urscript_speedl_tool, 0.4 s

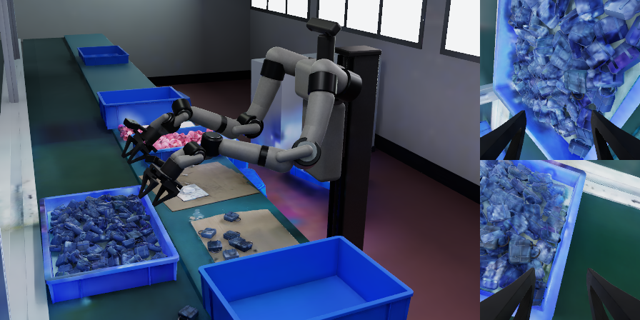R -385 652 1809, -70 63 -34, -55 -17 82, 46. L -269 672 1510, -62 74 -25, 56 65 52, 58. Camera 841, 0 34 94, 100 0 0

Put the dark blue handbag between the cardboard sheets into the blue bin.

speedl(in_tool([0.000, 0.000, 0.000, 0.00, 0.00, 0.00]), a=5) # right
rq_move(125) # right
speedl(in_tool([0.001, 0.000, -0.001, -0.01, 0.00, 0.00]), a=5) # left
rq_move(89) # left
